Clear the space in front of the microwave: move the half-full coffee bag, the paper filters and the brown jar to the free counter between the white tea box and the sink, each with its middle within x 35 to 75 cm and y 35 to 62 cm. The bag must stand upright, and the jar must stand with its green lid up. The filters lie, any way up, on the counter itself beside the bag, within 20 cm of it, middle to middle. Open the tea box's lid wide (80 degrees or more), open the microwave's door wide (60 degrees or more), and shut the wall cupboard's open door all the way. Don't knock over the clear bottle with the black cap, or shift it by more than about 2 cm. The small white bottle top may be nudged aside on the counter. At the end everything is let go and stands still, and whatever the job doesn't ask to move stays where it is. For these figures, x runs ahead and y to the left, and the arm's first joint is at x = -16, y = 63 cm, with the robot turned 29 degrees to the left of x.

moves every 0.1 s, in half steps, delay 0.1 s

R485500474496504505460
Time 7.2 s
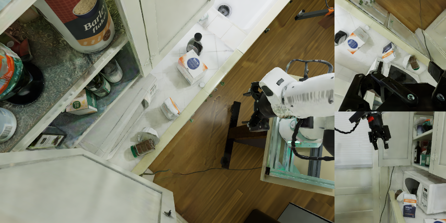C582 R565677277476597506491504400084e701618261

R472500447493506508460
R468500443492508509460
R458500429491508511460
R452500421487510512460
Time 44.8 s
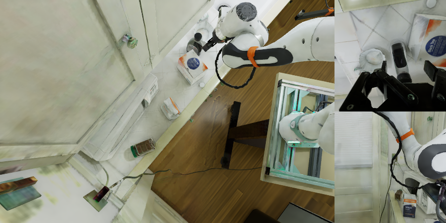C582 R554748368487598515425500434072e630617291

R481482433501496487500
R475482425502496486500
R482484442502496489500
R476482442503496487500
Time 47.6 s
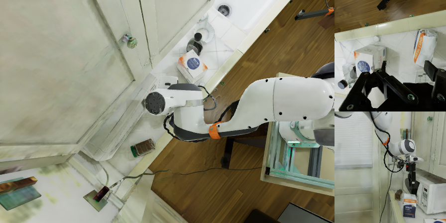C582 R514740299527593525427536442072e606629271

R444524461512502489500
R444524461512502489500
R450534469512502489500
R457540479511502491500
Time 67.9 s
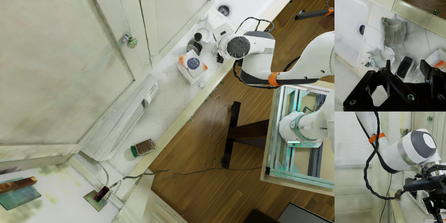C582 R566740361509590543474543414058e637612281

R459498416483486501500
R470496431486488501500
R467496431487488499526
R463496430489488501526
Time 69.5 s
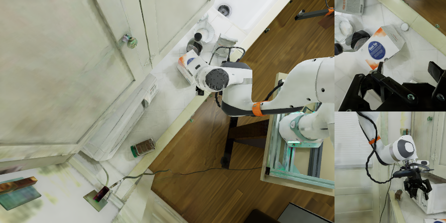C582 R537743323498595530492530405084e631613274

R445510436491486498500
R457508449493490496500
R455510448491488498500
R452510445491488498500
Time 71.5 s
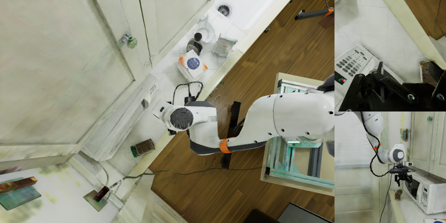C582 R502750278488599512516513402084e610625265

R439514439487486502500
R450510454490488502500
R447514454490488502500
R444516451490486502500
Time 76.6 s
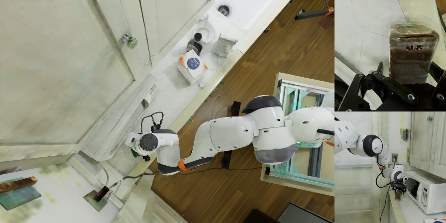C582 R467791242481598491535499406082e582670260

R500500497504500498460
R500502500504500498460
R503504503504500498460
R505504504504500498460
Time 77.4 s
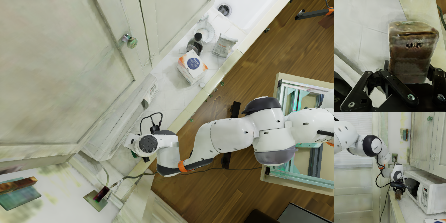C582 R467790242480598492536500407065e582670259

R505504504
R505504504
R505504504
R505486504
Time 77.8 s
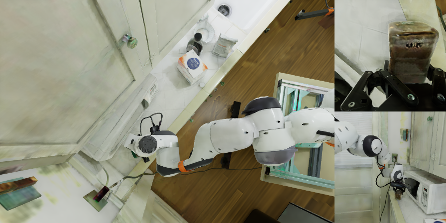C582 R467790242481598492536500407065e582671259

R505468504
R505440504
R503414503
R500416500
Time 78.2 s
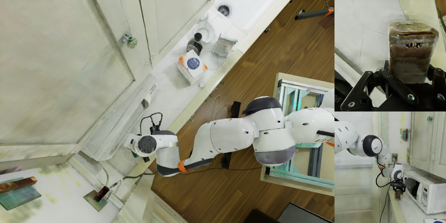C582 R467790242482598493536500407065e582670259

R503426497
R507446495
R511462496
R511468496
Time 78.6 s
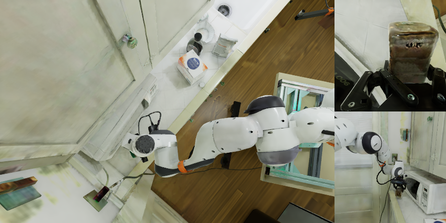C582 R466784243482598493536500407065e583667259

R511468496
R508468497
R508476497
R508488497
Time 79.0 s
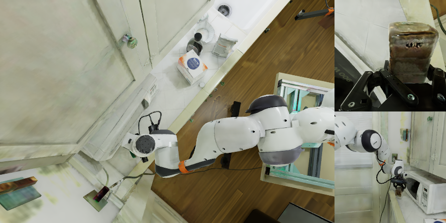C582 R466780243482598493536500407065e583665259

R507500495
R504506495
R498508496
R493506496
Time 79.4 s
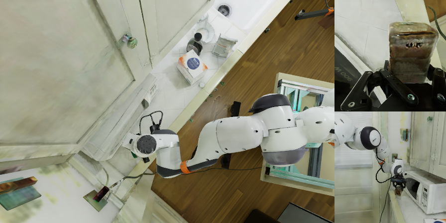C582 R468779242482598493536500407065e584662259

R490502499
R490500499
R492502501
R494502500
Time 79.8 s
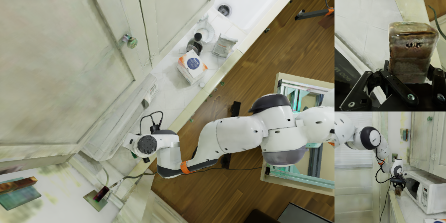C582 R468779242482598493536500407065e584662259

R494502500
R494502500
R494502500
R494502500
R496502499
R494502498
R494504498
R496504499
R497504500
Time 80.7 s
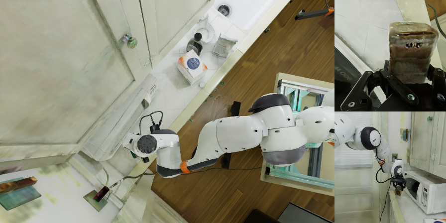C582 R467779242481598493536500407065e584662260

hold
hold
hold
hold
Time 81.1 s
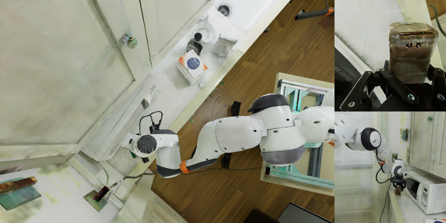C582 R467780242481598493536500407065e584663260

hold
R521500521500494500490
R541500544500490500490
R549500548500490500490
R565494559500486500490
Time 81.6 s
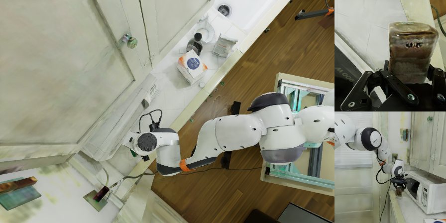C582 R467781245481598492538500407065e584662261

R579486561500484500490
R592480565498482499490
R581478547500486497490
R585478548500486497490
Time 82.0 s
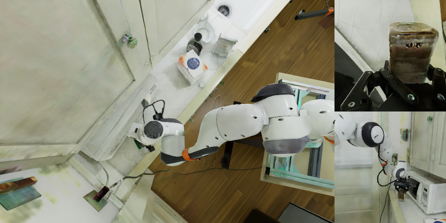C582 R473782255481598491544500410065e585658267

R587478549501484498490
R595482556500480500490
R581482544500486500490
R584482550501486498490
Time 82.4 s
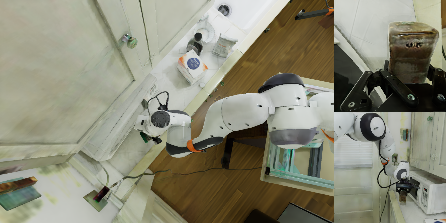C582 R481782263482598489551500414065e588652273

R587480552501484498490
R593482557501482498490
R579482543500486500490
R581482547500486500490
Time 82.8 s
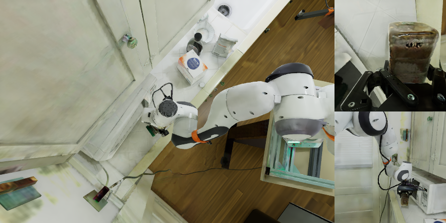C582 R488782271483598488556500417065e591648278

R584482550500484500490
R592482556502482501490
R577482543502486501490
R580480546503486500490
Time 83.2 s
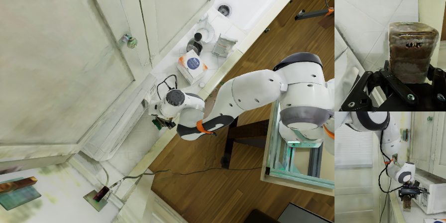C582 R496782279484598487562499421065e595644285

R584480547501484498490
R590482555501482498490
R577482543500486500490
R578484547502486501490
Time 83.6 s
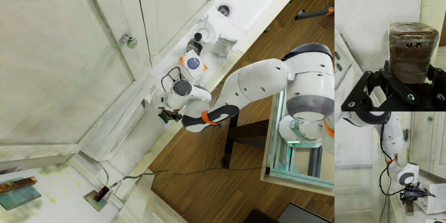C582 R504782289485598485568499426065e599641291

R583486548502484501490
R585488548503484500490
R587496552503486500490
R587504555503490500490
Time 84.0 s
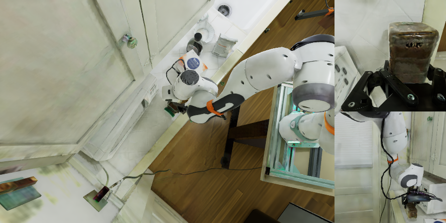C582 R512782298486598484573499431065e604639297

R581512547503492500490
R574518540
R555510519
R540512506
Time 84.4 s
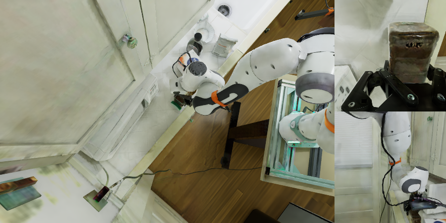C582 R521785307487598484575499433065e607638301

R530516497
R524522491
R522528493
R520530496
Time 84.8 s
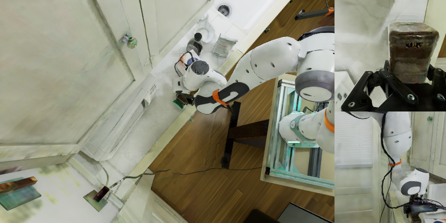C582 R523787308487598484575499434065e607639303

R518530497
R517522499
R514514502
R514510502
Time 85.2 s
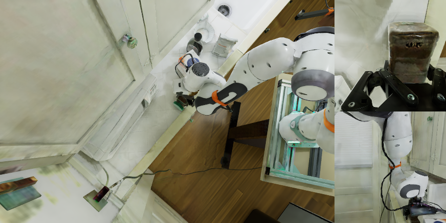C582 R524791307486598483575499434065e606641304

R514510502
R514510502
R514510502503498500519
R514510502503498500519
R514510502503498500519
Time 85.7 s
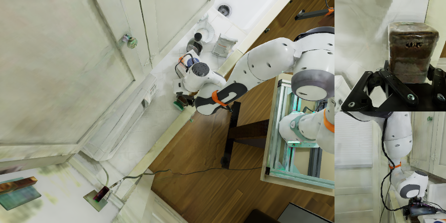C582 R523791307486598483575499434068e606641304

R516508500503498500513
R513504498
R507500498
R503496497
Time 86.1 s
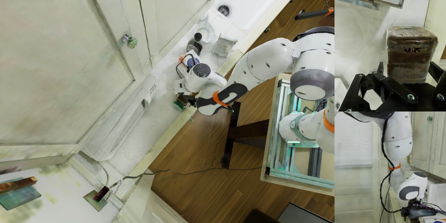C582 R525792307486598484575500434084e606641304

R500494500
R500494500
R500494500
R500494500
R500494500
R500494500
R500496500
R501496498512502489500
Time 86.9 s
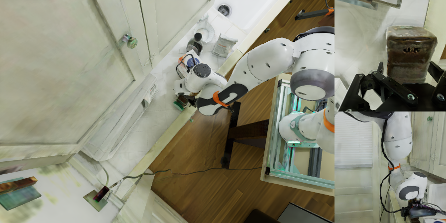C582 R525792307486598484576500435084e605641303

R504498498523502477500
R502498494533502468500
R495494490537502463500
R490492494540502463500
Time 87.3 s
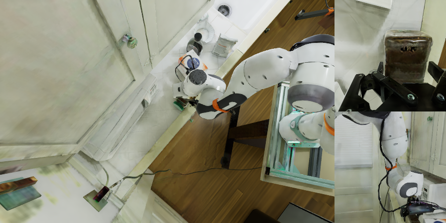C582 R526792307495600496576501435084e602640294

R492496503540504463500
R495500509541504462500
R495508514541504462500
R492514515541504462500
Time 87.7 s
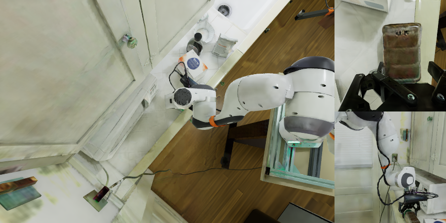C582 R526789305513598516577501436084e596640278

R491522513543504460500
R488524514544504462500
R487524512544504462500
R487524512544504462500
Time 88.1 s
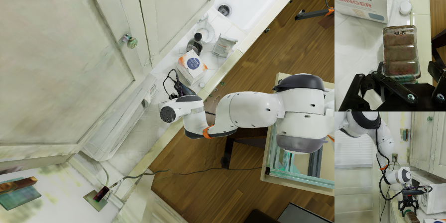C582 R527788306530589535576500435084e591646268

R485524511544504462500
R485522511546504463500
R485524508546502463500
R485524508546502463500
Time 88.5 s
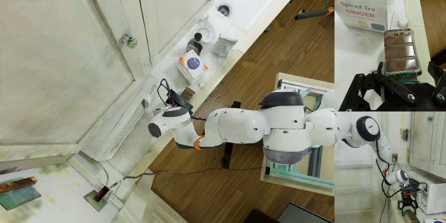C582 R527787306545573552576499435084e586658260

R485524505546502463500
R486524504546502463500
R486524504546502463500
R489528501532502472500
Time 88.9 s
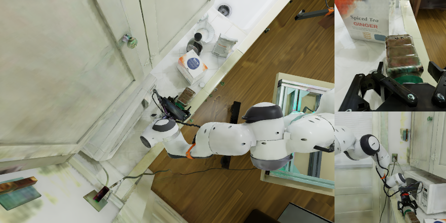C582 R527786307555554564576500435084e582674255

R490532499519502482500
R493528499508500488500
R496518502502502491500
R500512500501502493500
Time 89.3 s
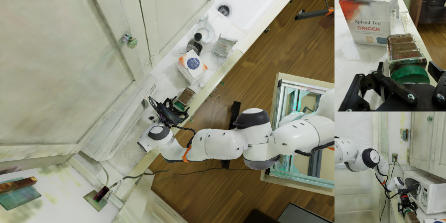C582 R525788307559539570576502435084e580691253

R504514498499502492500
R504518498
R498516499
R493508496
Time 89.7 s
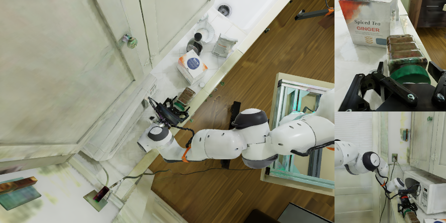C582 R526789307561536571576500435084e581695254

R491500495
R492496493
R498496493
R502500494
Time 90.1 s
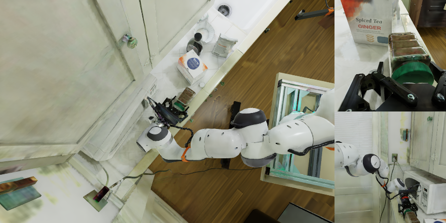C582 R525790307561536571576500435084e581698254

R505502497
R505500497
R506500500
R504498498
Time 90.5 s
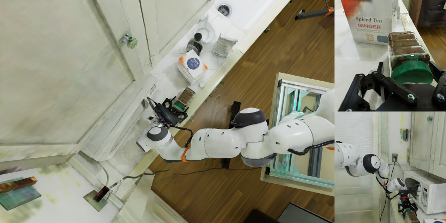C582 R525790307561537570576500435084e581698254

R504498498
R504498498499502502460
R504498498499502502460
R504498498499502502460
R504498498499502502460
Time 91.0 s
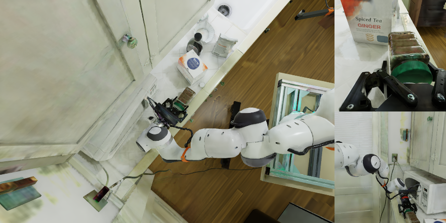C582 R525790307561537570576499434068e581698255

R504498498502502501460
R503498500502500501460
R500498500502500501460
hold
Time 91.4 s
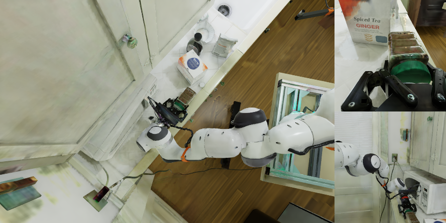C582 R525790307562537569575499434065e581697255

hold
R496498502
R496500502
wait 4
R499476502
R499452502
R502414501
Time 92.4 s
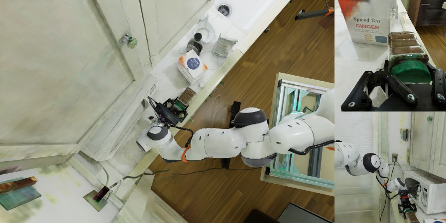C582 R525789307562538569575500434065e581695254

R503384503502500501490
R516358509498504506490
R530342518495508512490
R553340533490514521490
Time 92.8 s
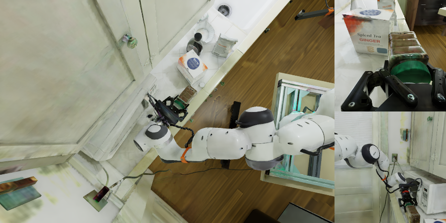C582 R525775307562540567573501432065e581682254

R571344543488518526490
R589356556482520532490
R601370561476522537490
R607388572472522542490
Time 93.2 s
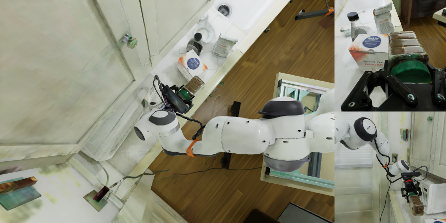C582 R529755313562549561567507427065e586657256

R608398581469520545490
R596420576473514543490
R581438568477510538490
R566450561481504534490
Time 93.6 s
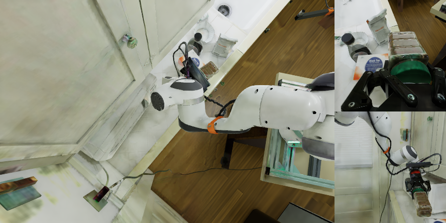C582 R544738328555570546556510418065e605629266

R541464544486500525490
R532466552487498524490
R528466565489496525490
R530462582489496528490
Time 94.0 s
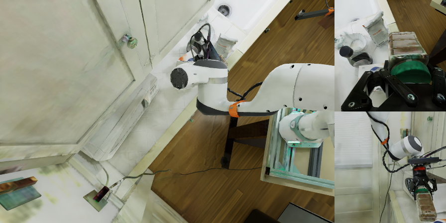C582 R553733335546580538551511415065e619619272

R525464575492494522490
R527462579493494523490
R526462583495494524490
R528464593496494526490
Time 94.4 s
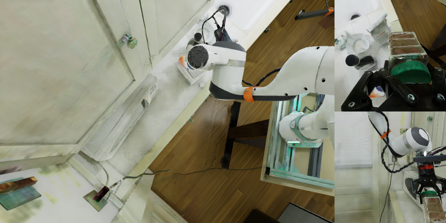C582 R559731344537587533548512413065e629614276

R522466581497494521490
R524468585499494520490
R523468589499494523490
R525470599500494524490
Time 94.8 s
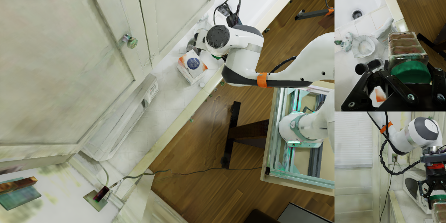C582 R564728354527592529546515412065e637612279

R520472587500496521490
R522474588502498523490
R520476589503498524490
R524478598503498527490
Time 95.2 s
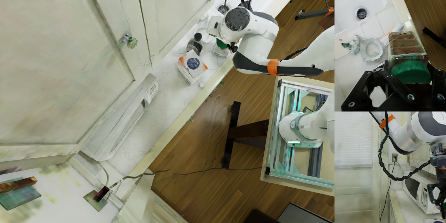C582 R570727365517594529543519412065e642611281

R519478585503498521490
R522482591503500521490
R521486595502500523490
R523490605503502524490
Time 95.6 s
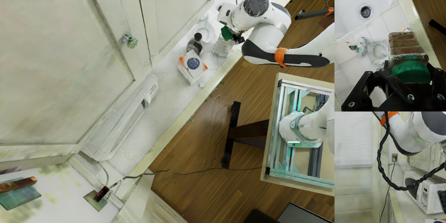C582 R574727374508596528538523411065e645610283

R518490595505500518490
R518500601505502518490
R516510604504502520490
R511510594505500515490
